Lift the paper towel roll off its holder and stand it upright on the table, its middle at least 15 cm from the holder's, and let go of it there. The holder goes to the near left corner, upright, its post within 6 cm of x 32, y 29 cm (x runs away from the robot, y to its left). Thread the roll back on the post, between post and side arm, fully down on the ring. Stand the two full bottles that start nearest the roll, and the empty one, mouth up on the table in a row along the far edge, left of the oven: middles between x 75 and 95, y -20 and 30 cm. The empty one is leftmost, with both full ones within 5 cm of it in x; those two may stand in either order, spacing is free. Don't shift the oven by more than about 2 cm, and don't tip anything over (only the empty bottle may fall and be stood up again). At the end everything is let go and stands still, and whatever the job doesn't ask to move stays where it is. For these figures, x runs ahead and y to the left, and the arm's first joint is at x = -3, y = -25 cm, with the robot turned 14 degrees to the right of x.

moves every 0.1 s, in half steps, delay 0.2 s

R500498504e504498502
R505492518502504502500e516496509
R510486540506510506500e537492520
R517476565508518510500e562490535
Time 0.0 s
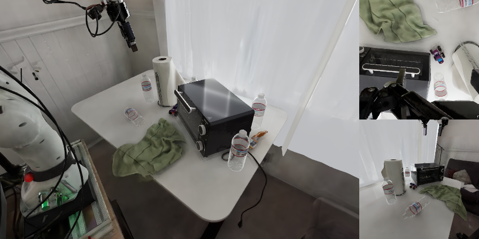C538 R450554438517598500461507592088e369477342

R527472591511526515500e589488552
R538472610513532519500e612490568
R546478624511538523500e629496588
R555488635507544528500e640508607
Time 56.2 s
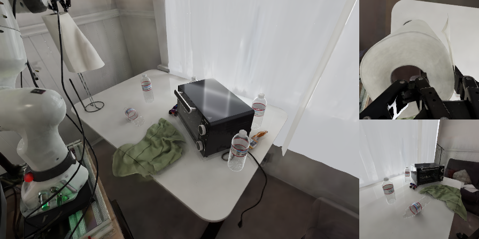C538 R353528508498600502559500581037e380494397

R503586478494500502490
R503588474
R504590470
R504594466
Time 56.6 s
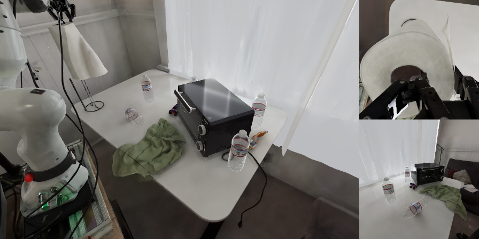C538 R353541510499600500558501581037e381494396

R506596464
R506596464
R506596462
R506596462
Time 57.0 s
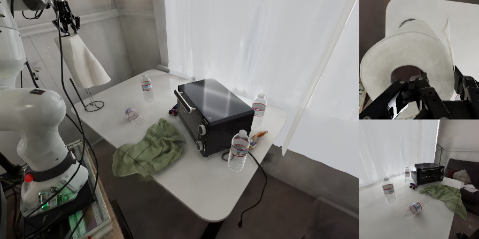C538 R353553511499600500558501581037e382493395

R506594464
R504592464
R504590464
R504582466
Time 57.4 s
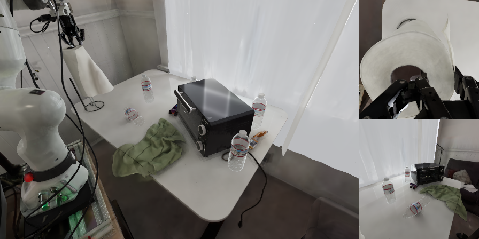C538 R353570510500600499558501581037e383492395

R504564470
R503554472
R503546476
R503542478
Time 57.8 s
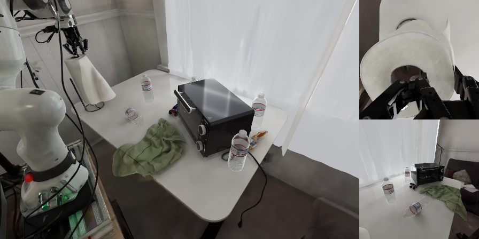C538 R353581509499600499558501582037e383492395

R503536480
R503528480
R503524482
R503520482
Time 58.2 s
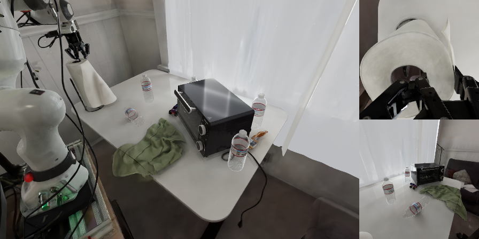C538 R353587509499600499558501582037e383493395

R503522482
R503520482
R503520482
R503518482
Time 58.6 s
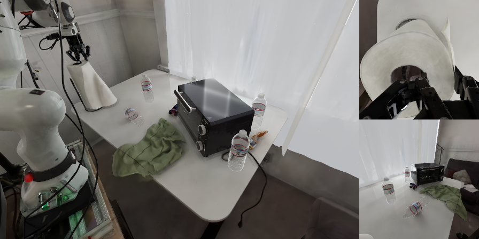C538 R353589509499600499558501582037e383493396

R503512482
R503508482
R503504482
R503504482
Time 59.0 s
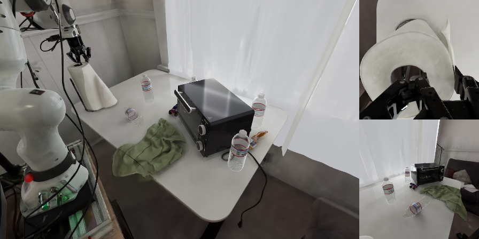C538 R353591509499600499558502582037e383493396

R503504482
R503504482
R503504482
R501504482
R499504484
R497504486
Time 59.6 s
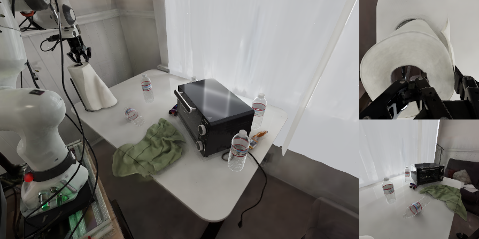C538 R354591508498600500559501581037e383493396

R496504492
R496504494
R496504498
R496504498
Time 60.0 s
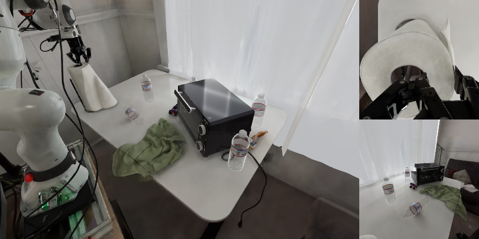C538 R354591506498600499559502581037e384492394

R496504500
R496504500498500500514
R496504500498500500510
R496504500498500500510
hold
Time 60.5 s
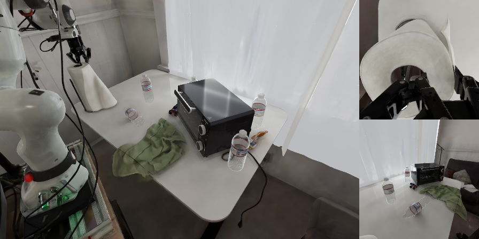C538 R353591506497600499559503581043e384492394

R502494508
R503492510
R503490510
R503490510
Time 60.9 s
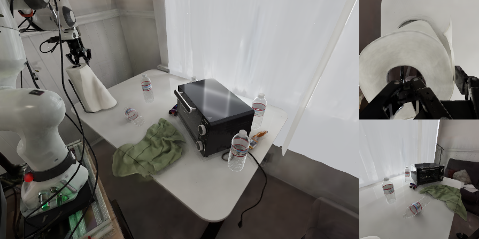C538 R353592505497600498559503581047e384492395

R503492510
R502494508
R502498506
R502480504
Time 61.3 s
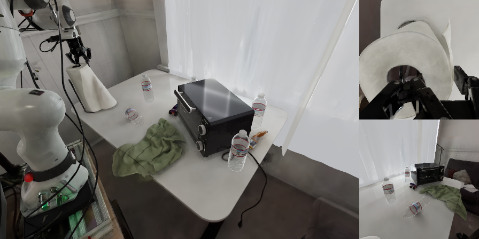C538 R353591506497600498559503581047e384492395

R504460504
R506444502
R508434500
R536440492
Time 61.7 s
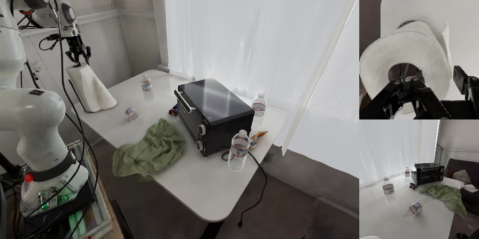C538 R354588507497600498559503580047e384492394

R561450487
R567466485
R583480480498496500507
R589492475496494498507
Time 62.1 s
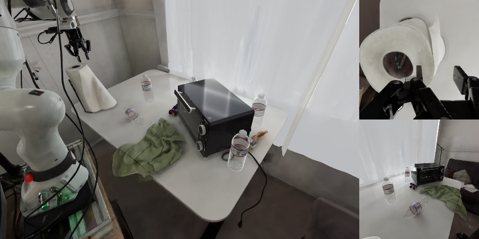C538 R359580507498600498560502580047e385491393

R593498473496492496506
R597502471491486488500
R599506471487478479505
R601510473484472471509
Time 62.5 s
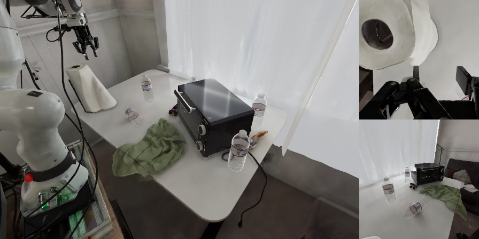C538 R373579506500600496558503582054e387490392

R599510479484470467509
R600516489484468465508
R600524495484468465505
R598532499484468465509
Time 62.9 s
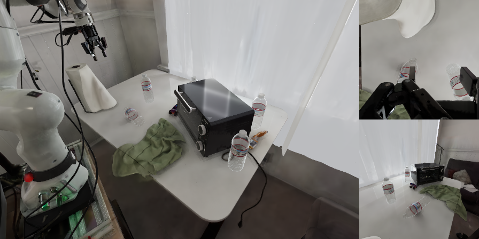C538 R388580502517598489547502588064e388491392

R594536501486468463505
R590542503486468463509
R586546504488466463505
R580556502488466463512
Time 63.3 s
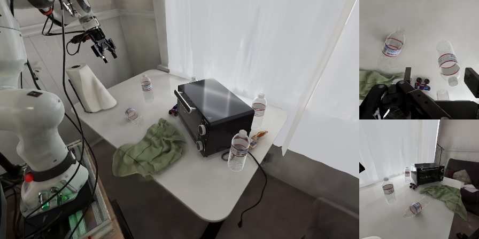C538 R401584502534593486536501593074e389492395

R576564502490466462508
R562574505494464462509
R550576505496466466500
R532566504497472474500
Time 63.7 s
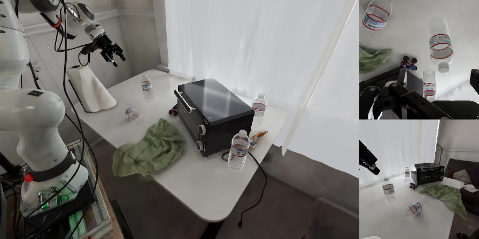C538 R415592503555582487522501598086e388496399

R520556503499478480500
R514546503501480484500
R510540501503482486500
R508538500503486488500
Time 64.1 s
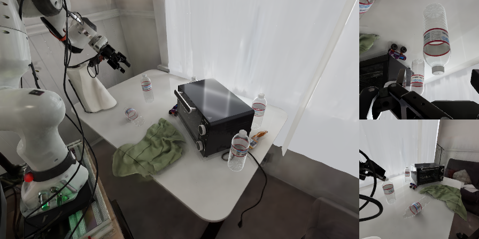C538 R420601504566574491511502599087e387498402

R506534498503488490500
R504530500504488492500
R502528500504488494500
R502528500502488494500
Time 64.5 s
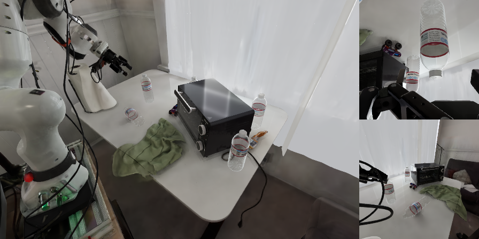C538 R421604504570571493508501600087e387500403

R502528498502488494500
R500524498502490496500
R498520498502492498500
R496514498502492500500
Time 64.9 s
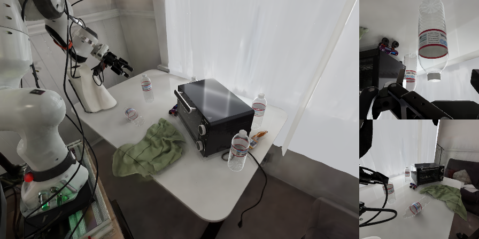C538 R423607504573568495505501600087e386501404

R496510498504492500500
R494510498504492500500
R494510498504494500500
R496508494
